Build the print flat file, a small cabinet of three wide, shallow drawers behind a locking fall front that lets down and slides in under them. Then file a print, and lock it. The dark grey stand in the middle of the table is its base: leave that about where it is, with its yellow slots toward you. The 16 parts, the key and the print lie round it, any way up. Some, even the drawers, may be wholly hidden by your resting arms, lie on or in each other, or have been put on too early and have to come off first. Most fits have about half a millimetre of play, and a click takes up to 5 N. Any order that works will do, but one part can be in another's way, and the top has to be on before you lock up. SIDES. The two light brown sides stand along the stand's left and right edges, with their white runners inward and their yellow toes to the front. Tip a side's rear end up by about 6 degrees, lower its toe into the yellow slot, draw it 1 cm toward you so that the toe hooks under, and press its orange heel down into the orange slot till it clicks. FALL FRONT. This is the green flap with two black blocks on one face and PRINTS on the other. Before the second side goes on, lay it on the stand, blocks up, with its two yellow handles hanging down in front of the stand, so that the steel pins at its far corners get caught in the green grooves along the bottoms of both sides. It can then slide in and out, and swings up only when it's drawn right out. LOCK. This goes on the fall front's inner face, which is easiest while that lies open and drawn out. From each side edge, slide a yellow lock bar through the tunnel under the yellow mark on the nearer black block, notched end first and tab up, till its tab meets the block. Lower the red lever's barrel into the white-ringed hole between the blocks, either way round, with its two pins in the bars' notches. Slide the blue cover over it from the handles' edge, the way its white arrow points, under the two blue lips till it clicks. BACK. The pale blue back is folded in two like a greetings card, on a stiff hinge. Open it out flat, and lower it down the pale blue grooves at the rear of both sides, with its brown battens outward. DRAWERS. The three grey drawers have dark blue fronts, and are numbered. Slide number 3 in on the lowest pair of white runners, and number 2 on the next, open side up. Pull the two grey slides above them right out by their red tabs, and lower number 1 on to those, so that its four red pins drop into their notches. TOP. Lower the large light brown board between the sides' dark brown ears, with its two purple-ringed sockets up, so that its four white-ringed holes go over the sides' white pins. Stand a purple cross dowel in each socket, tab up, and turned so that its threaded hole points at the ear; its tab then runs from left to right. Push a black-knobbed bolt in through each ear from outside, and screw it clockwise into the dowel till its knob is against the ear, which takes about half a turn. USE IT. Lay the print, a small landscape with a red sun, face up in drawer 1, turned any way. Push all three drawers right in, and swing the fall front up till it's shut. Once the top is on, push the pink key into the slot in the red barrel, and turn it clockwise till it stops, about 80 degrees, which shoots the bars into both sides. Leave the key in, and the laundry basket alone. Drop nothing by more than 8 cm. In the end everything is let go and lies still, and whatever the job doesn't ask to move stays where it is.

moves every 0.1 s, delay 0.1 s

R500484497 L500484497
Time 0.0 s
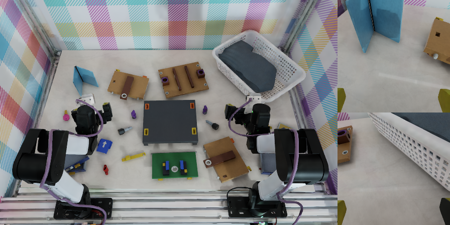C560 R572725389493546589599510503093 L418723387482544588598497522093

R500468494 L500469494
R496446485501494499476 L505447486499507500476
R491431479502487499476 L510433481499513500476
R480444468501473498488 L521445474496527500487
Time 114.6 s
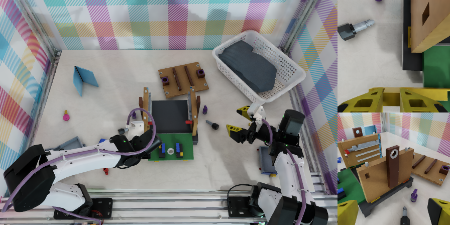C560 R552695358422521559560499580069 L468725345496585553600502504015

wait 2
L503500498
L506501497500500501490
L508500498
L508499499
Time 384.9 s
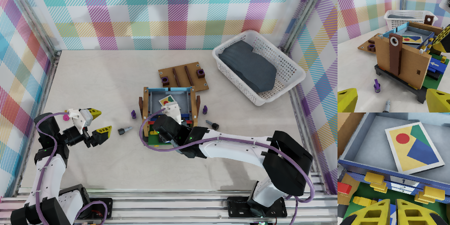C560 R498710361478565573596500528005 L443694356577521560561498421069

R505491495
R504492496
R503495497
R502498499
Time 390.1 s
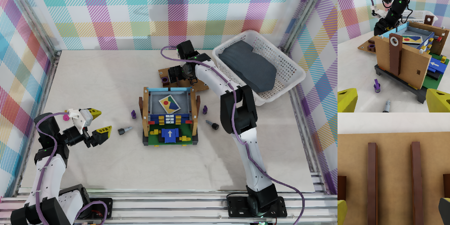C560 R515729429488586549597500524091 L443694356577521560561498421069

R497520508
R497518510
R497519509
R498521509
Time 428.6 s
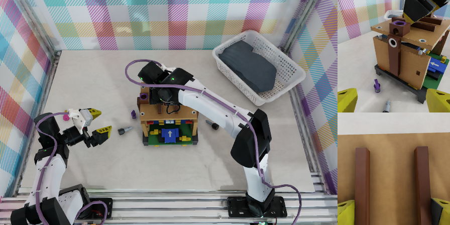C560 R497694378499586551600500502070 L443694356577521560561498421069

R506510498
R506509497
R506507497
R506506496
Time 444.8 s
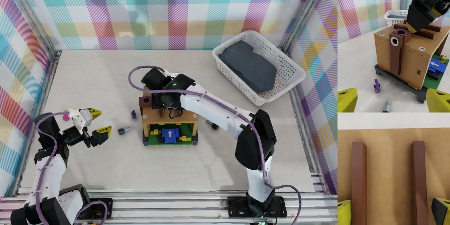C560 R500698375500587549600499502077 L443694356577521560561498421069

R501479494
R501487497
R500490499
R499490500
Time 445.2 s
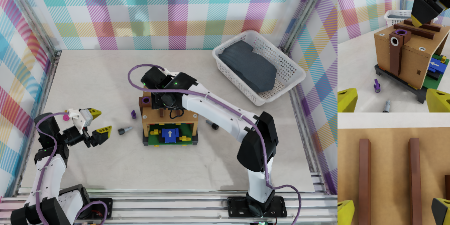C560 R500695374500587549600499502077 L443694356577521560561498421069

R499490500
R499492501
R500496500
R501498500
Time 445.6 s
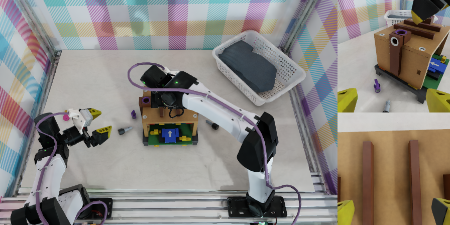C560 R500693373499587550600501501077 L443694356577521560561498421069

hold
hold
hold
hold
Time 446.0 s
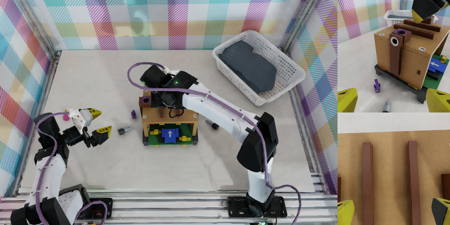C560 R500692374500587550600500500077 L443694356577521560561498421069

hold
R509486500501491499466
R518472499503482498466
R531453499504470497483
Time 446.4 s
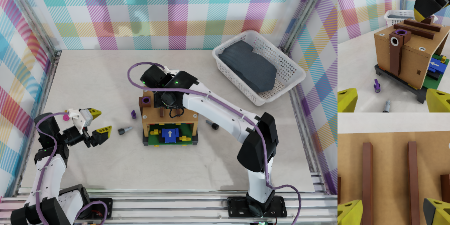C560 R501690373498586551600499506043 L443694356577521560561498421069

R542442498504461497500
R541459502502453493500
R534482503499447489500
R521511506495442485500
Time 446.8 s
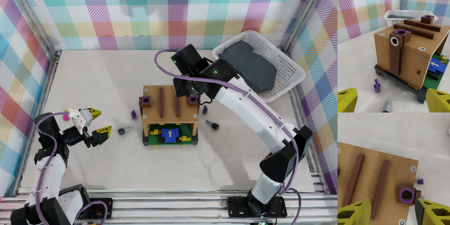C560 R518671376484582555593494536043 L443694356577521560561498421069

R513529508493439484500
R509535510494438487500
R508539512495437490500
R509540513497437495500
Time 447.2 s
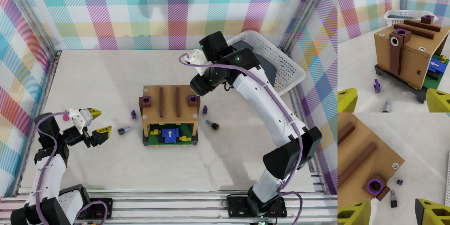C560 R528677381476589539562483576043 L443694356577521560561498421069

R511538513499436500500
R510548512498441508500
R509559510496445513500
R507573507493452517500
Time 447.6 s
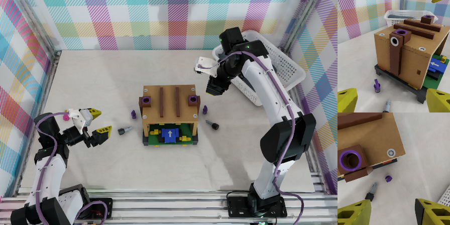C560 R537689388463590522517484597043 L443694356577521560561498421069

R505584504490457519500
R502582502489464520500
R501574503490469521500
R499556499492475520500
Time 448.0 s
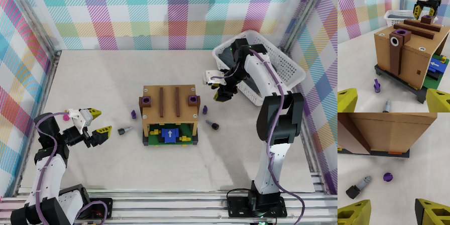C560 R543714392452588497485495599043 L443694356577521560561498421069

R498540498493480519500
R494519495495487516500
R492507492495492514500
R491503489494496512500
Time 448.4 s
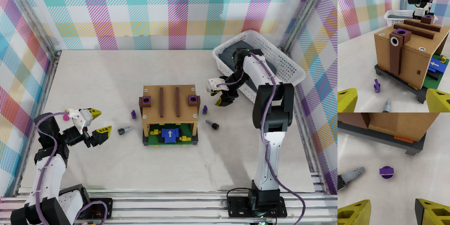C560 R544724394447584489470493595043 L443694356577521560561498421069

R491503489493498511500
R492504490492500510500
R492504490492500510500
R493505491492501509500
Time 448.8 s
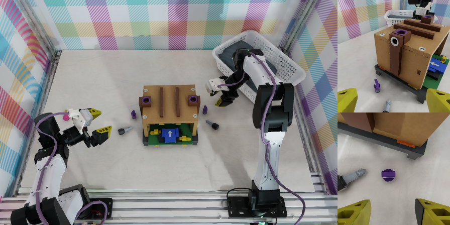C560 R543723393445582487468493594043 L443694356577521560561498421069

R494504494494501507500
R495501496496501505500
R496498498498500503500
R498499499
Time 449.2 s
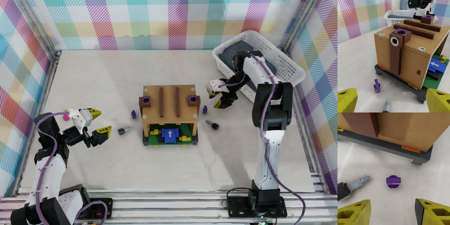C560 R542724392440578483469497595043 L443694356577521560561498421069

hold
hold
hold
hold
